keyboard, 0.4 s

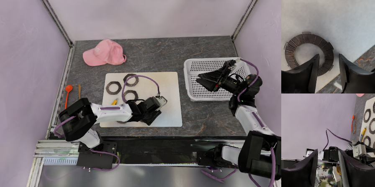R 222 663 408, -81 -4 58, 1 100 8, 39. L -7 924 320, 36 87 33, 67 0 -75, 36. Camera 945, -6 89 45, 100 6 0

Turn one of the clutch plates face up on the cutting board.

L> d1 f1 x36
